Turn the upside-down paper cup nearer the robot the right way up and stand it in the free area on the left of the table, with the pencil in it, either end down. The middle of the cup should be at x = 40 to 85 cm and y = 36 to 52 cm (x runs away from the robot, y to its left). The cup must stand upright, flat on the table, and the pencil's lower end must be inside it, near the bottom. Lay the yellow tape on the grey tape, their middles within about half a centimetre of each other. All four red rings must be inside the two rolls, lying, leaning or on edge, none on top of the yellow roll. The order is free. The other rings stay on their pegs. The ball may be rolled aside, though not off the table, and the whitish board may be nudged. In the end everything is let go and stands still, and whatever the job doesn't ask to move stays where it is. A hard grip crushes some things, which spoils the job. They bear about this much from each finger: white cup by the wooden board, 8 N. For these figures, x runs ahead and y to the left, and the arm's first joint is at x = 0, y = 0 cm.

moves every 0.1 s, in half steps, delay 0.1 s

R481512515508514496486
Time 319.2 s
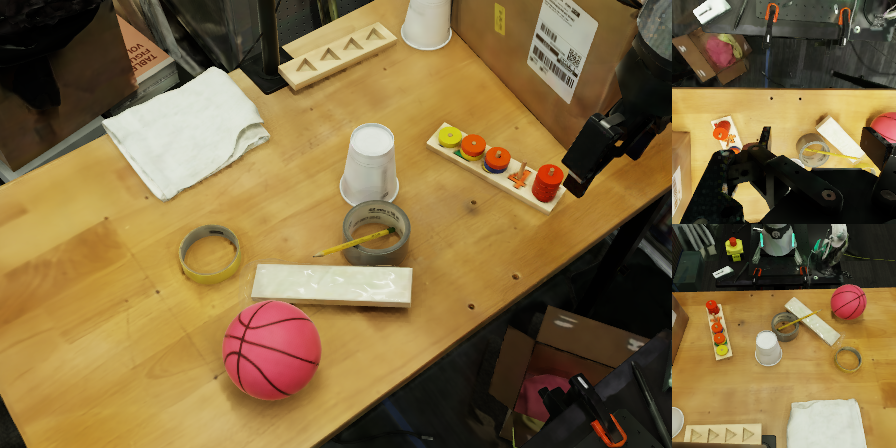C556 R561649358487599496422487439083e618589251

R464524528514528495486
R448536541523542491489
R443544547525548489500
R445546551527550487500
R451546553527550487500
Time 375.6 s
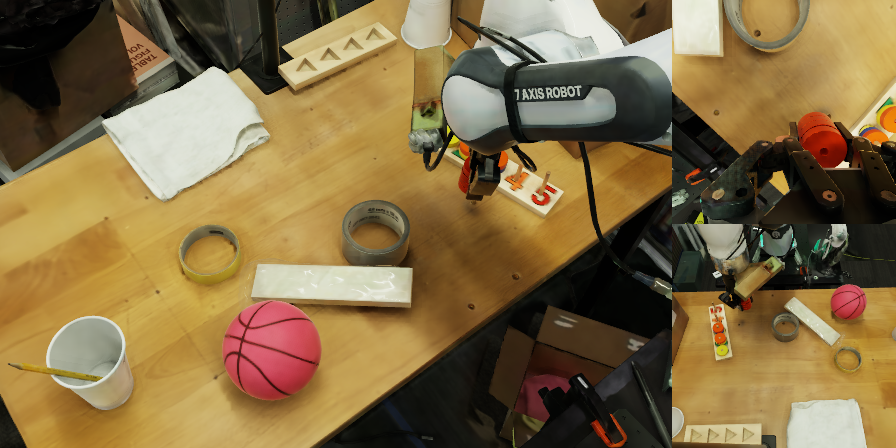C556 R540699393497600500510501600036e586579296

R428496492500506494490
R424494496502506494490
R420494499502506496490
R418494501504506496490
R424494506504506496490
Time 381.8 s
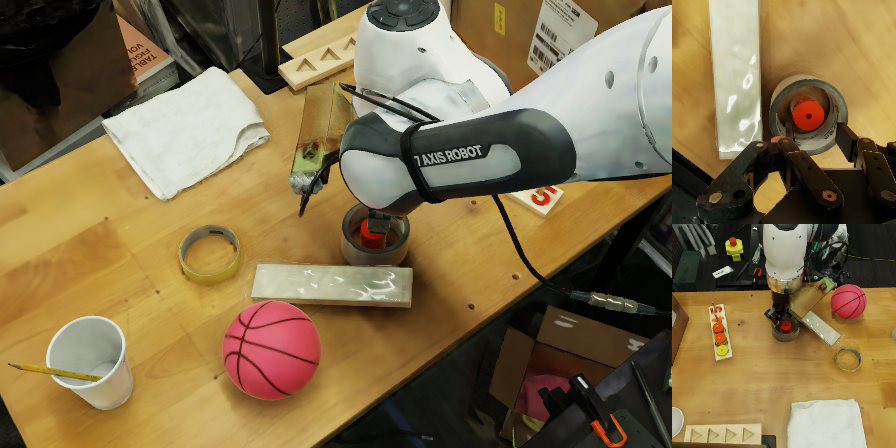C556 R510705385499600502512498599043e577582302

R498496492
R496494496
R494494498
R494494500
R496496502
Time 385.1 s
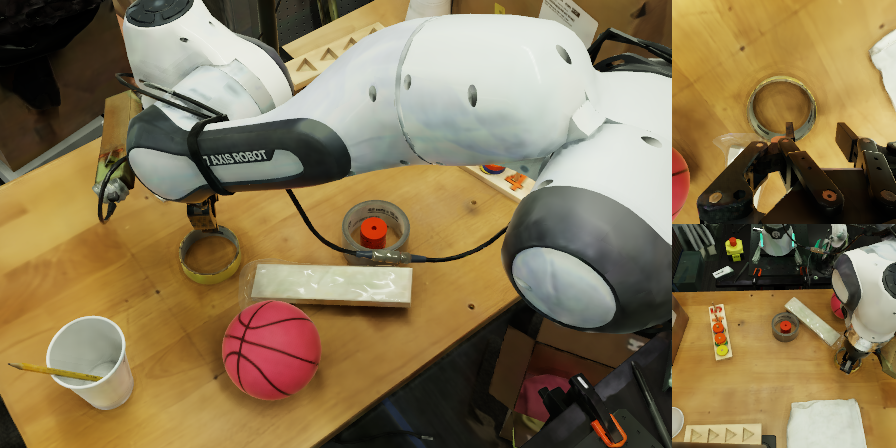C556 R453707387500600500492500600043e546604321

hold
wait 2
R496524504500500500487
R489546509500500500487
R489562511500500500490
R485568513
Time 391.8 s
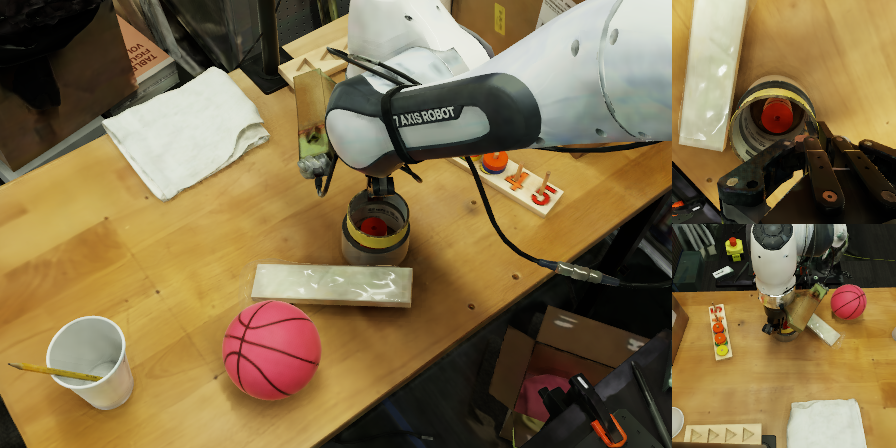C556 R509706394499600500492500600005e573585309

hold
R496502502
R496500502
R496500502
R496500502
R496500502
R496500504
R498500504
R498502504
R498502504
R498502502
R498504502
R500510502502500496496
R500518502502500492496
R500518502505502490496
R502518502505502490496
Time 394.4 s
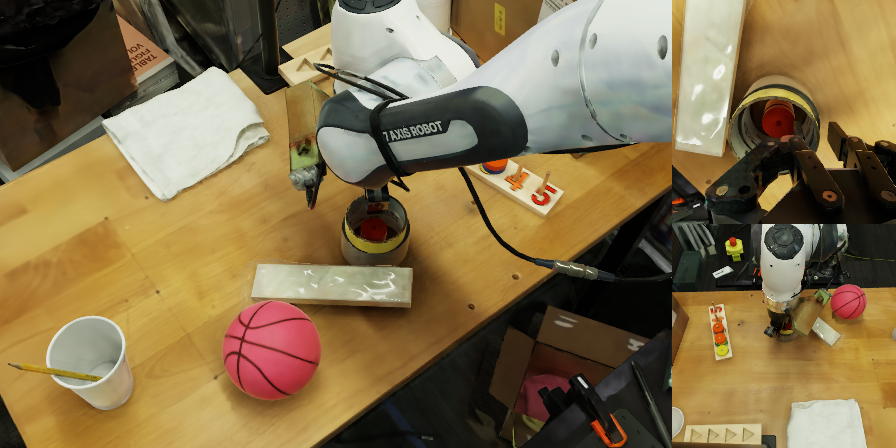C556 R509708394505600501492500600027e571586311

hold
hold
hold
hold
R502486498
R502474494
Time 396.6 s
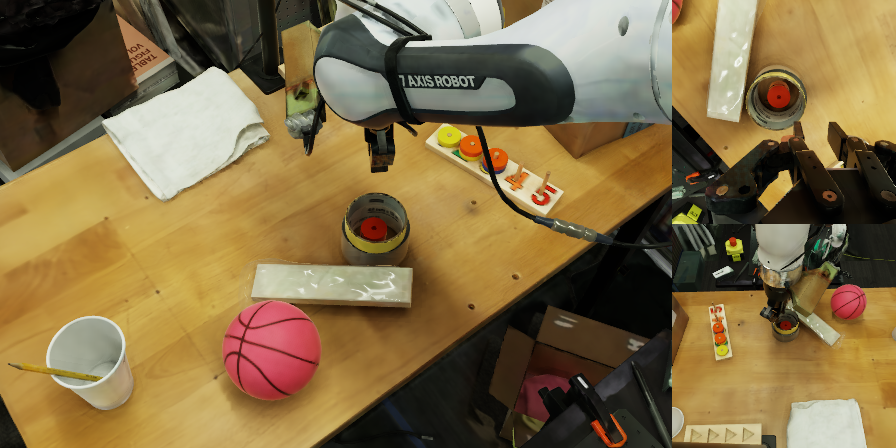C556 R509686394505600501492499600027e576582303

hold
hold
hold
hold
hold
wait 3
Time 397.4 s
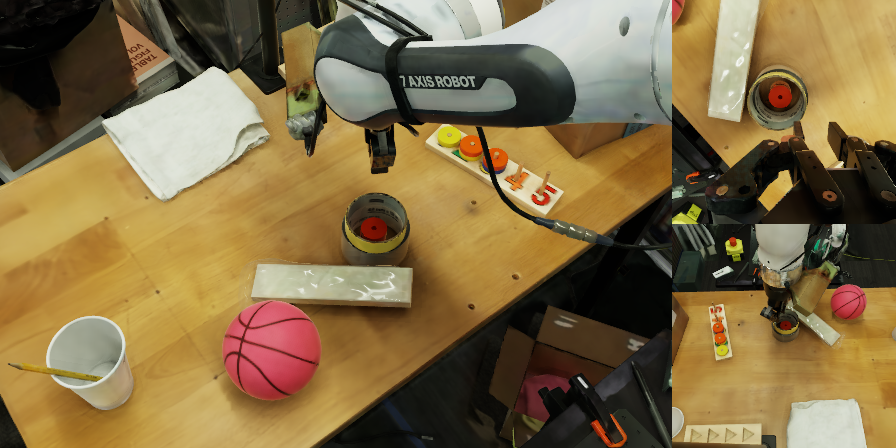C556 R509686394505600501492499600027e576582303

hold
hold
hold
hold
hold
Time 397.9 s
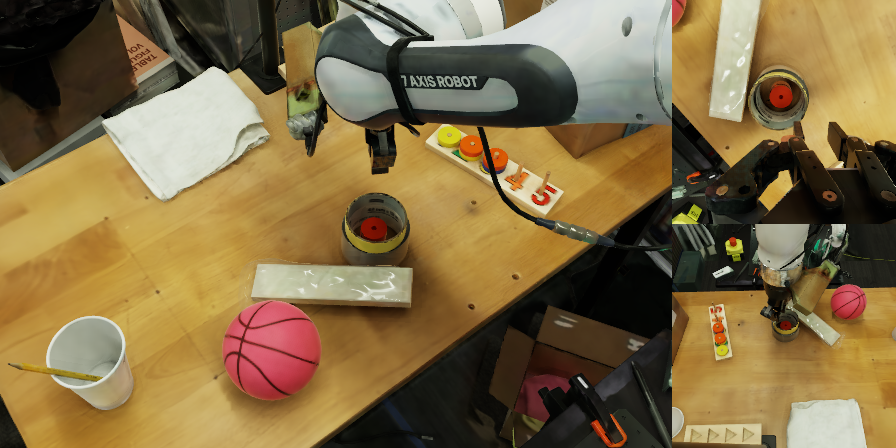C556 R509686393505600501492500600027e577582303

hold
hold
hold
hold
hold
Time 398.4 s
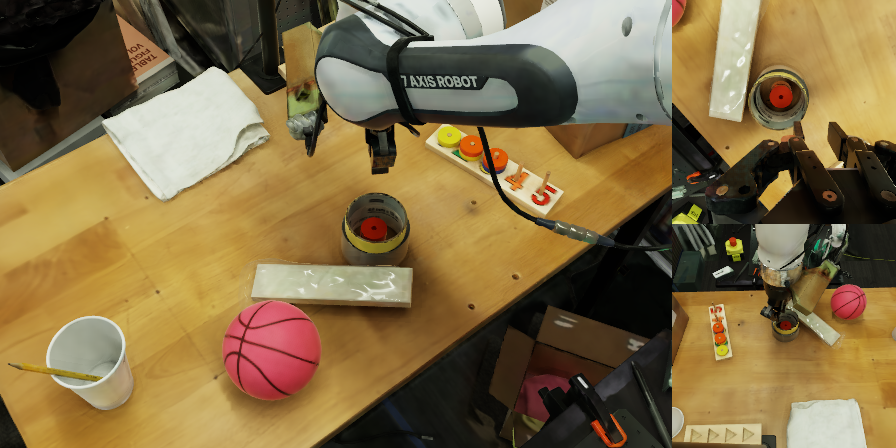C556 R509686393505600501492500600027e577582303

done
